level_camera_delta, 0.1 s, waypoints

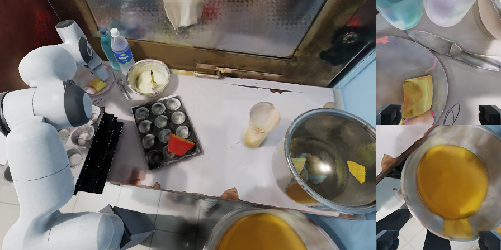R 205 650 -171, 1 100 -1, 63 -2 -78, 78. L -447 857 668, 8 99 -9, 75 -12 -66, 78. Camera 966, 0 91 42, 100 0 0

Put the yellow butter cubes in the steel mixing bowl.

L478514508501499498499
